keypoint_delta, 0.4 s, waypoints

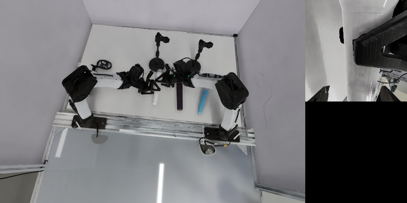R 47 907 478, -83 55 11, -54 -84 7, 34. L 27 908 414, 82 56 -12, 56 -83 -10, 69. Camera 986, 1 94 35, 100 -1 0

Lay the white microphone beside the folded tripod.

R500500500481471502519529498 L506498502504489500504499504
